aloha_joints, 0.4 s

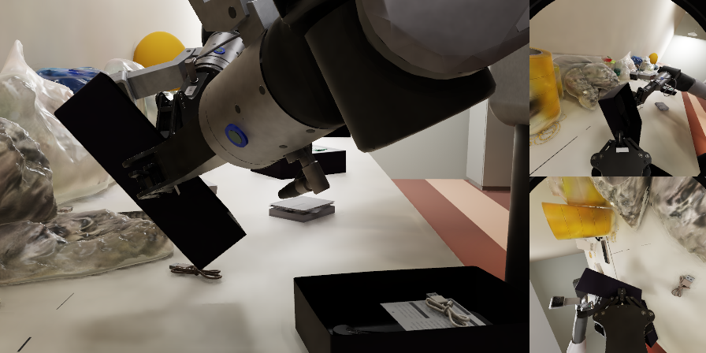R joints 25 11 -33 -85 124 27 -45, 492 102 131, 36 79 -50, -33 -39 -86, 0. L joints -52 61 76 -65 -70 -1 -61, 492 241 144, 31 -87 -38, -86 -43 27, 0. Camera 497 713 228, -17 -97 -18, -99 17 0
[-0.904, 1.070, 1.327, -1.138, -1.214, -0.017, -1.073, 0.00, 0.433, 0.194, -0.569, -1.482, 2.161, 0.468, -0.788, 0.00]

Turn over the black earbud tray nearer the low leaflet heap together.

[-0.911, 0.993, 1.348, -0.984, -1.261, 0.137, -1.099, 0.00, 0.519, 0.035, -0.599, -1.298, 2.171, 0.326, -0.904, 0.00]
